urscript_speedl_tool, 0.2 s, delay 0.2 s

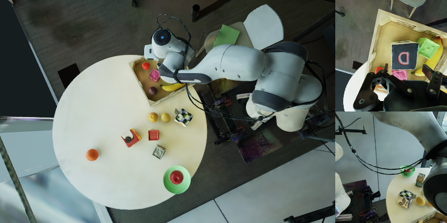R -20 1137 334, 1 100 1, 70 -1 -71, 88. Camera 1250, 0 100 6, 100 0 0

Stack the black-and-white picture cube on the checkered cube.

speedl(in_tool([-0.004, -0.001, -0.001, 0.01, 0.00, 0.02]), a=5)
rq_move(1)
